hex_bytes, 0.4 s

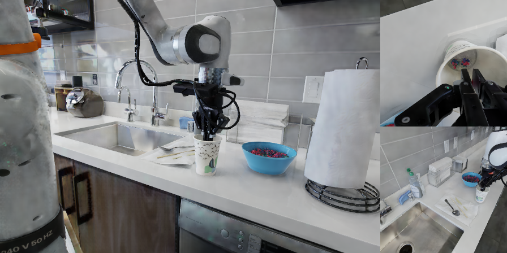R 61 189 647, -2 100 0, -69 -1 72, 11. Camera 294, 1 22 98, 100 -3 0

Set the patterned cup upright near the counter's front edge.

7FE8036377F3809804B53
